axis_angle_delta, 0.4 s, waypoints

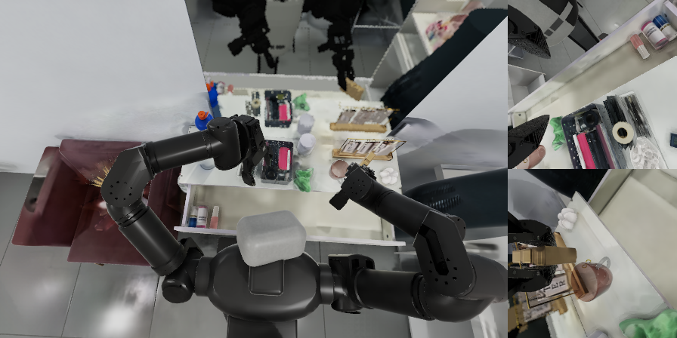R 411 -376 145, 48 -38 -79, 63 78 1, 25. L 339 16 209, -27 -25 -93, 86 -50 -11, 92. Camera 58 32 1018, 36 2 -93, 6 -100 0

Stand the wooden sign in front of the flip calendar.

right position: 4.2 -3.8 -3.0; rotation: 0.13 -0.03 -0.99 30.1; gripper: 0.0
left position: 0.0 0.1 -0.1; rotation: -0.98 0.15 0.11 0.2
